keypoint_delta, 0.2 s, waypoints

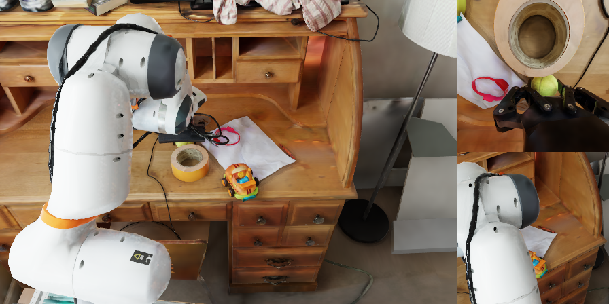R -145 933 913, -1 98 21, -100 0 -3, 62. Camera 957, 0 73 68, 100 0 0

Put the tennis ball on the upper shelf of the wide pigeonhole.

R501498499460499499540499501
